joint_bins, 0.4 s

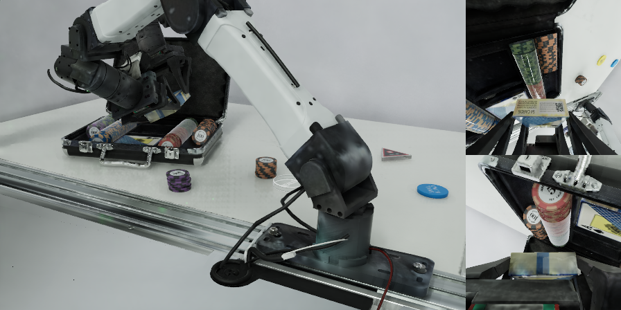R joints 77 140 115 -58 60 52, 249 45 98, 86 -13 -50, -11 89 -43, 65. L joints -39 119 101 -59 25 -47, 306 65 120, -12 -44 -89, 11 -90 43, 74. Camera -497 -514 318, 84 44 -32, 47 -88 1

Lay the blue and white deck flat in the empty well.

128 128 128 128 128 128 166 128 127 127 129 127 128 175
